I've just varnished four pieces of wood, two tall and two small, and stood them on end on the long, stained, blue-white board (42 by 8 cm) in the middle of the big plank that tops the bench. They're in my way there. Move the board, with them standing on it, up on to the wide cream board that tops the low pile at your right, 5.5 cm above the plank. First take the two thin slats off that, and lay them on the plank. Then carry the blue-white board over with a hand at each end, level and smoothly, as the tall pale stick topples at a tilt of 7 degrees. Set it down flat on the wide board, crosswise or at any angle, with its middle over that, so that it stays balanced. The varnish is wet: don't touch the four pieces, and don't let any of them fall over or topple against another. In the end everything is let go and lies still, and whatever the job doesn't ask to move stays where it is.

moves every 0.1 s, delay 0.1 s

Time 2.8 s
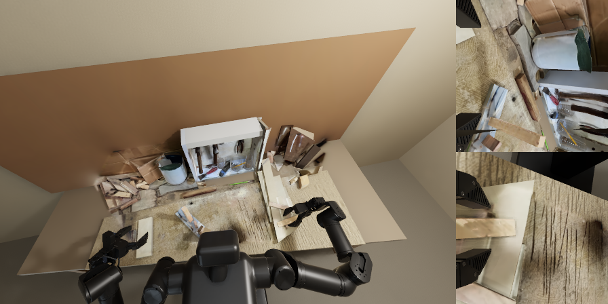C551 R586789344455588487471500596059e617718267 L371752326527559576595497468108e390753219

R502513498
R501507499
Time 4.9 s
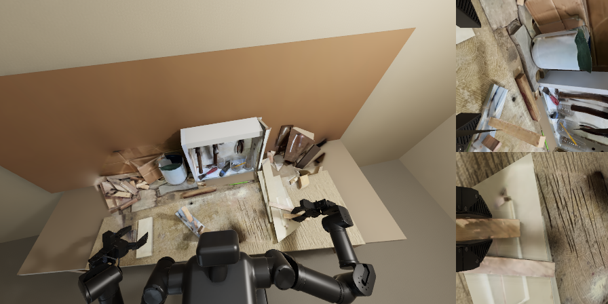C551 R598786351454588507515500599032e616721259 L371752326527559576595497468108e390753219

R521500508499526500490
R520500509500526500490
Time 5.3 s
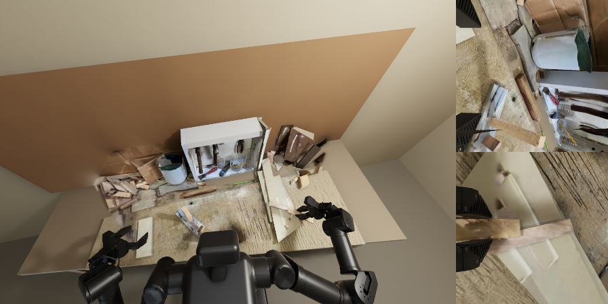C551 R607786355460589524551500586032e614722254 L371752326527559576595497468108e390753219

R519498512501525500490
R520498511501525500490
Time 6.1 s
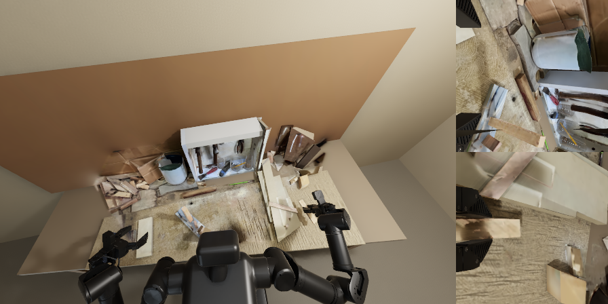C551 R624787365484588544594500535032e612730258 L371752326527559576595497468108e390753219

R510542505
R504541500e493516502
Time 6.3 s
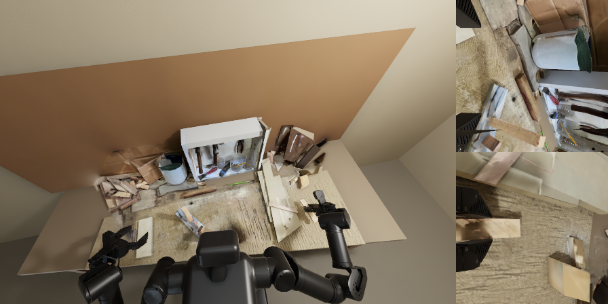C551 R627793368485588545594499534032e612732260 L371752326527559576595497468108e390753219

R501532499e493515502
R498520501
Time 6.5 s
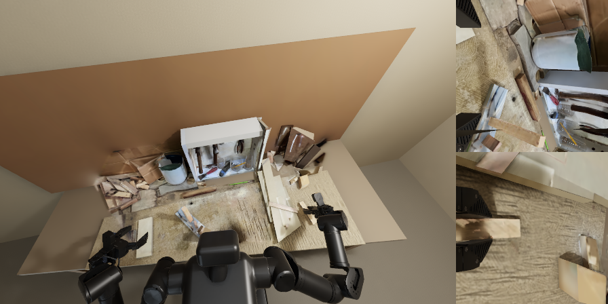C551 R628801367485588544594499534032e610734260 L371752326527559576595497468108e390753219

R500515499
R501508500
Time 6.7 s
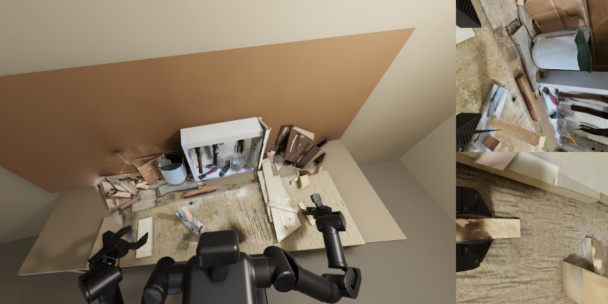C551 R628805367484588544594500534032e610736260 L371752326527559576595497468108e390753219

R501504499
hold
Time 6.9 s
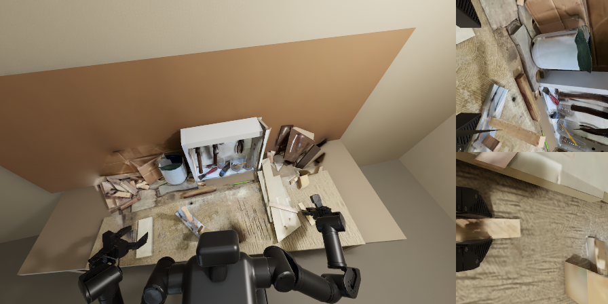C551 R628806367484588544594500534032e609737260 L371752326527559576595497468108e390753219

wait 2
R501500500500500500525
R501500500500501500525
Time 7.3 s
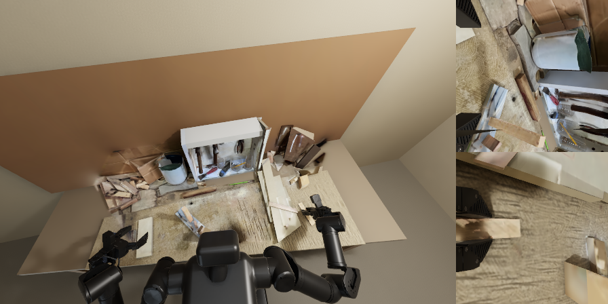C551 R628806367484588544594500534032e609737260 L371752326527559576595497468108e390753219

R501490500500500500522
R501480500500500500510
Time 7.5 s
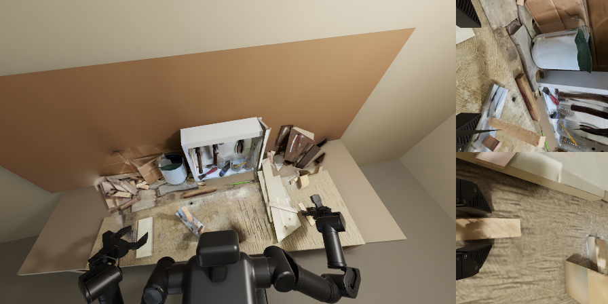C551 R628806367485588544594500533049e609736260 L371752326527559576595497468108e390753219

R500464502
R500454502
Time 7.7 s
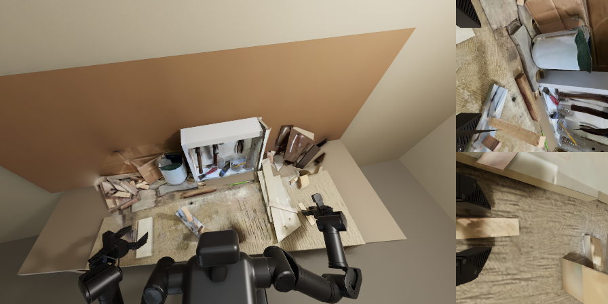C551 R629801367485589544594500533054e610735260 L371752326527559576595497468108e390753219

R491454504503491502500
R481460504505482504500
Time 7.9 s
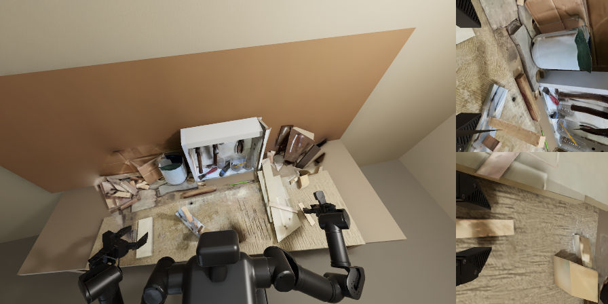C551 R628792368482588544594501535054e612732260 L371752326527559576595497468108e390753219

R471477502506478505500
R465489503506478505500
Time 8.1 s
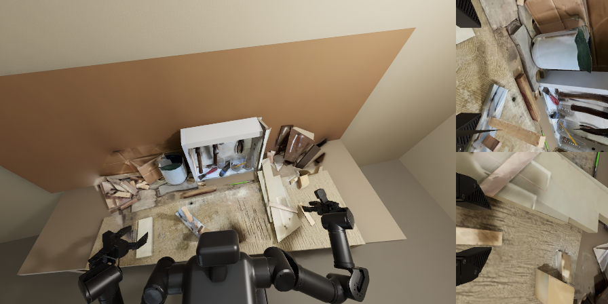C551 R622784368473585545587502549054e613729259 L371752326527559576595497468108e390753219

R460499502505478506500
R458502502505477506500
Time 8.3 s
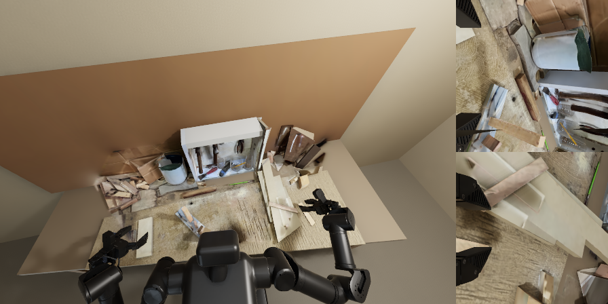C551 R614782369462582543578503562054e613729259 L371752326527559576595497468108e390753219

R458503502506477506500
R458502504506477506500
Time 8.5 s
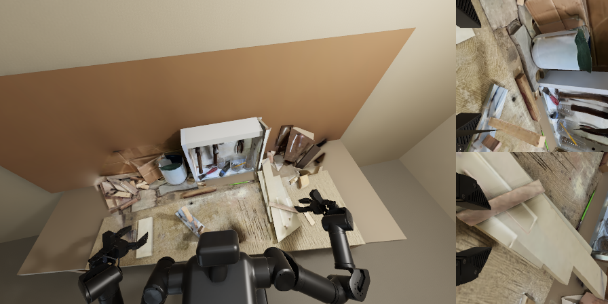C551 R606783369452578539566503575054e613729259 L371752326527559576595497468108e390753219

R458502504506477506500
R458501504506477506500
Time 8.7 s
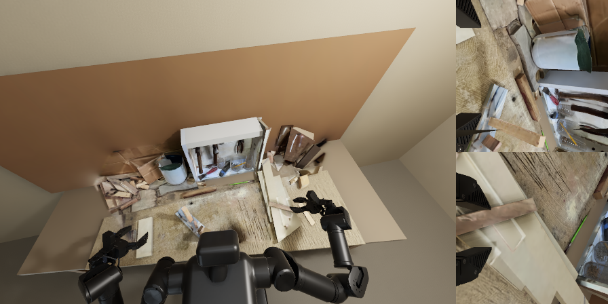C551 R597783369442574534553502585054e613729261 L371752326527559576595497468108e390753219

R465502503504481505500
R472501504503484504500e500505520
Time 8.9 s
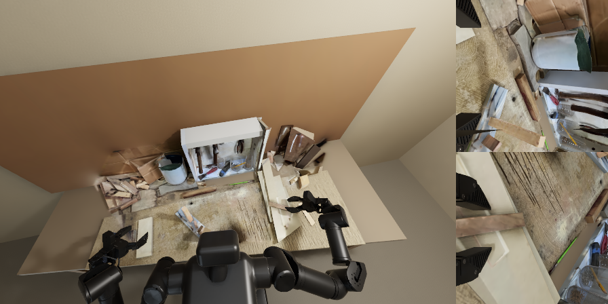C551 R589783369434571527539501592054e613730265 L371752326527559576595497468108e390753219

R485501503502492502500e499505512
R495500503
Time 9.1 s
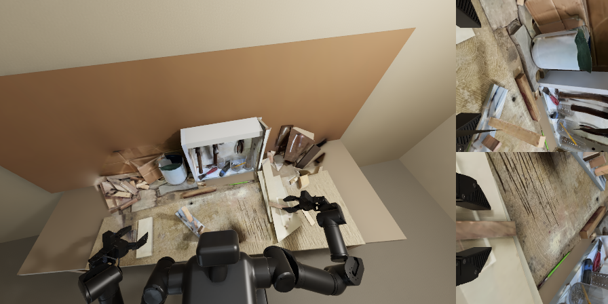C551 R584783369431569521530500596054e613730268 L371752326527559576595497468108e390753219

hold
hold
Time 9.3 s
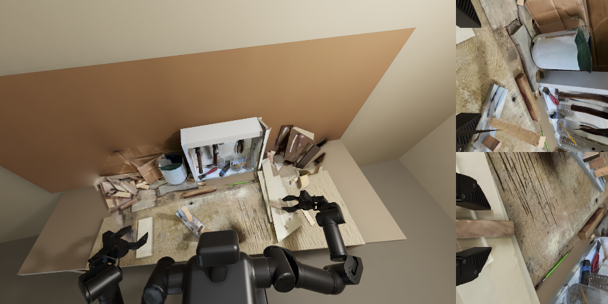C551 R584783370430568521529500596054e613731269 L371752326527559576595497468108e390753219

hold
R499506500
R499514500
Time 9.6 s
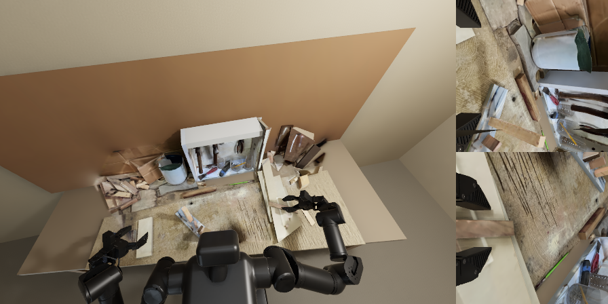C551 R583783370430568522529499596054e613731269 L371752326527559576595497468108e390753219

R500519500
R501519500499501500500
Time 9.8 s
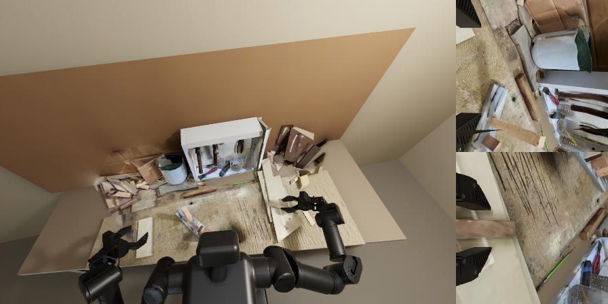C551 R583786370430568522529499596054e613731269 L371752326527559576595497468108e390753219

R501515500
R500512500
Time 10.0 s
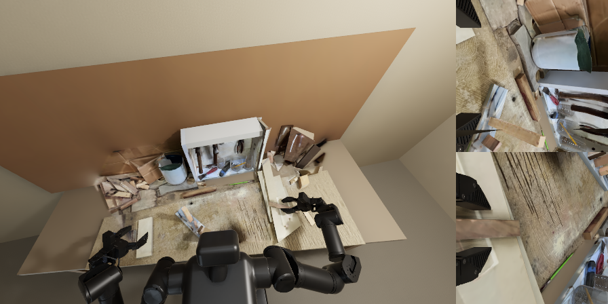C551 R583790370430568522529500596054e612732270 L371752326527559576595497468108e390753219

R500506500
R501502500
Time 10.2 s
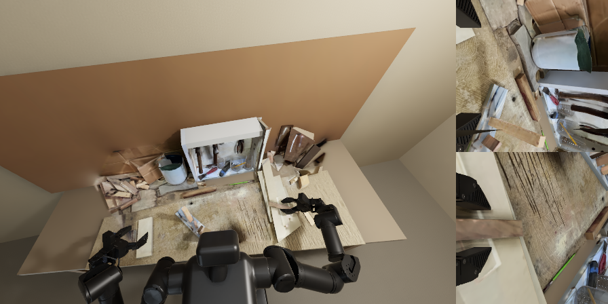C551 R583792370430568522530500596054e612733270 L371752326527559576595497468108e390753219

hold
hold
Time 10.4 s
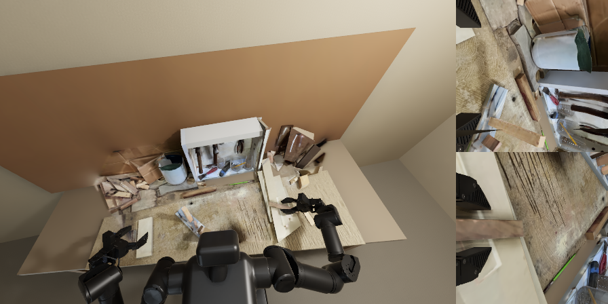C551 R583792370430568522530500595054e612733270 L371752326527559576595497468108e390753219

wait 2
R500500500500500500460
R500500500500500500460
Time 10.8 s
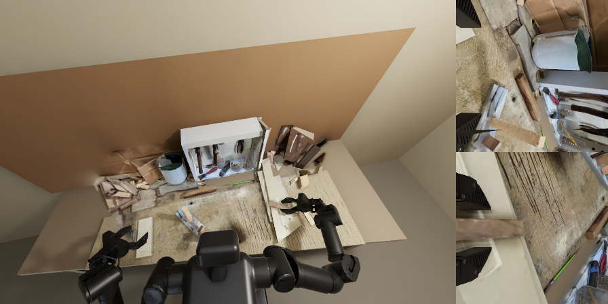C551 R583792370430568522530500595051e612733270 L371752326527559576595497468108e390753219

R500500500500500500460
R500500500500500500471
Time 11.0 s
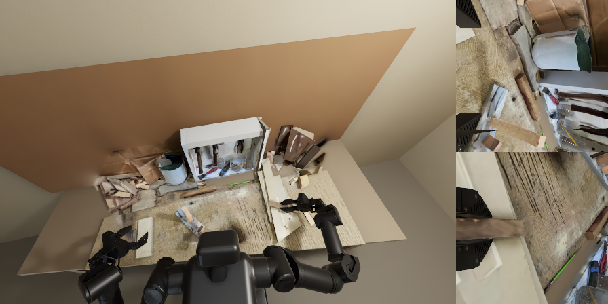C551 R583792370430568522530500595030e612733270 L371752326527559576595497468108e390753219

R500500500500500500471
R500500500500500500471
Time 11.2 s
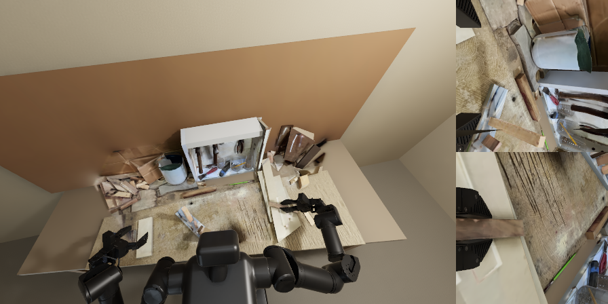C551 R583792370430568522530500595030e612733270 L371752326527559576595497468108e390753219

R498491500
R496482500
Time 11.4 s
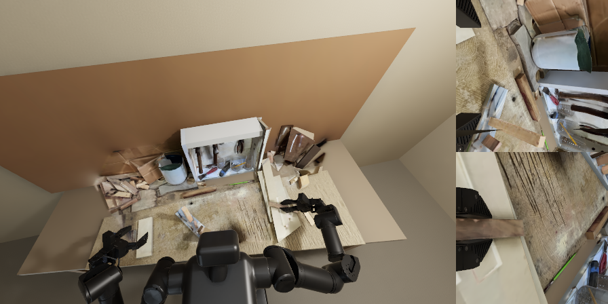C551 R583792370430568522530500595030e612733270 L371752326527559576595497468108e390753219

R478480500501499500490
R463483500501497500490
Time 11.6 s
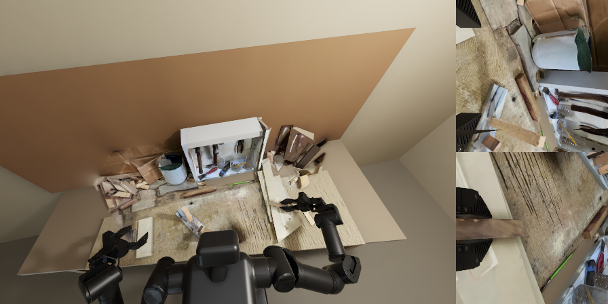C551 R582788370431569522530500595030e613732269 L371752326527559576595497468108e390753219

R450490499500495500490
R446496500500494500490
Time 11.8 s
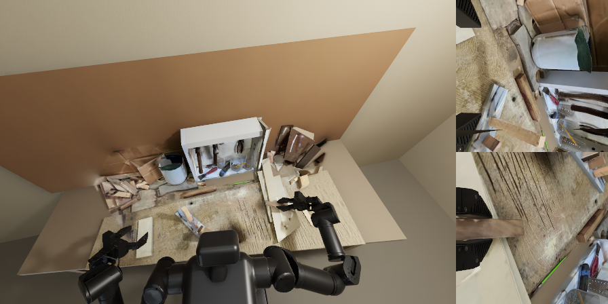C551 R574785370430568521529500596030e613731268 L371752326527559576595497468108e390753219

R443499499500493500490
R443500499500493500490e499504512
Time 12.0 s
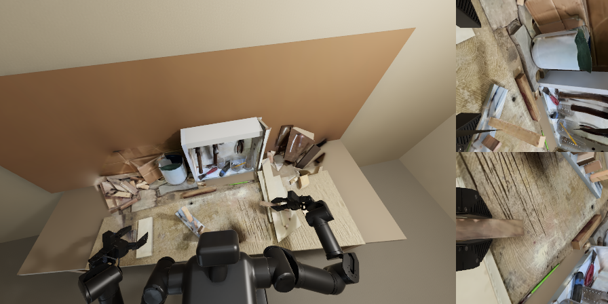C551 R563785370430569518525500597030e613731269 L371752326527559576595497468108e390753219

R443499499500493500490e499504515
R442498500500494501490
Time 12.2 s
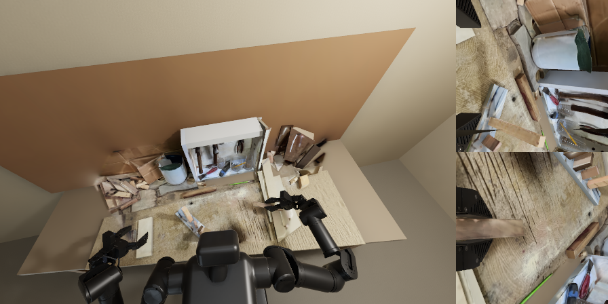C551 R552785369429569515521500598030e613732272 L371752326527559576595497468108e390753219

R442498500500494501490
R443498499500494500490
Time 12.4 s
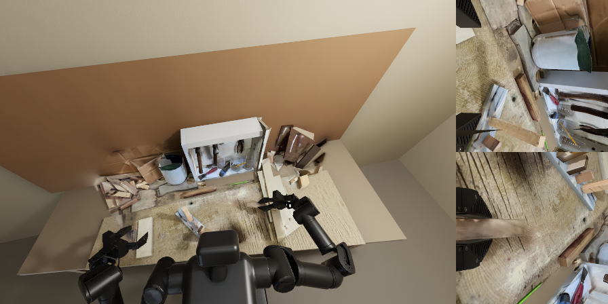C551 R541785369428568513518500598030e612732276 L371752326527559576595497468108e390753219

R446506499501496500490
R449514500
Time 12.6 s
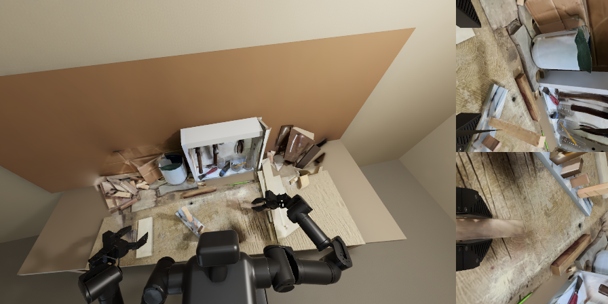C551 R531786369428568511515500599030e611733280 L371752326527559576595497468108e390753219

R466530498
R482539499e483527502
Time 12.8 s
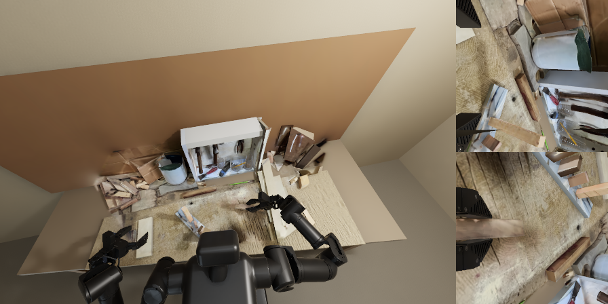C551 R522790368428568511514499599030e609737283 L371752326527559576595497468108e390753219

R495538499e486523498
R496529498
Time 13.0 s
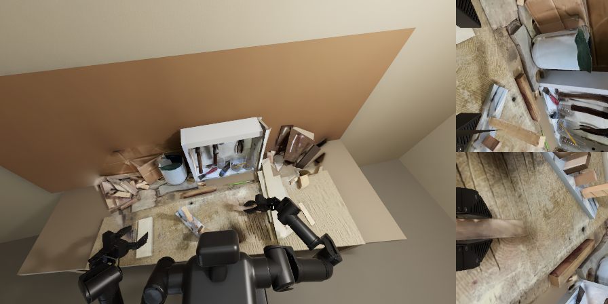C551 R520798368428568510513499599030e606741283 L371752326527559576595497468108e390753219

R499519500
R500515499
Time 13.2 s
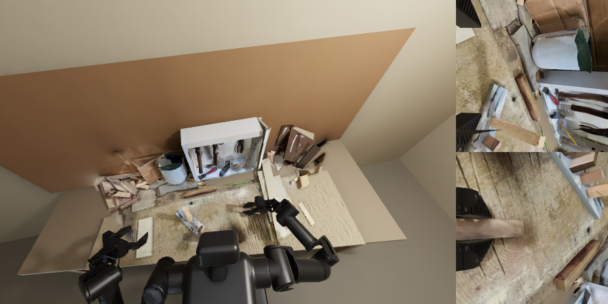C551 R519803368428568510513499599030e605744283 L371752326527559576595497468108e390753219

R500507500
R499503500
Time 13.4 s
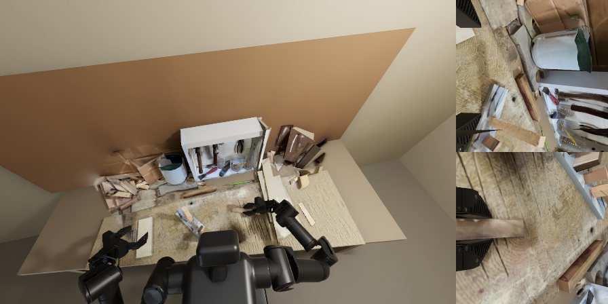C551 R519805368427568510513499599030e604745283 L371752326527559576595497468108e390753219

R500501500
hold
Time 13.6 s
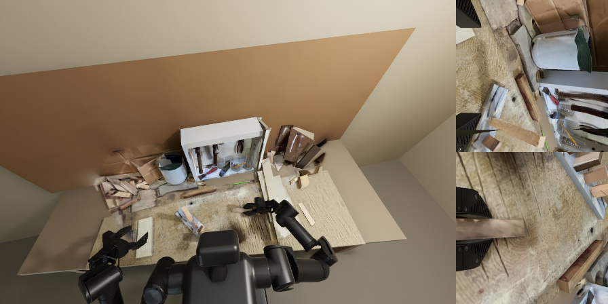C551 R519805368427568510513499599030e604745283 L371752326527559576595497468108e390753219

hold
R500501499499500500540 L501502504501501502500
R500500499499500500540 L502504507501503504500
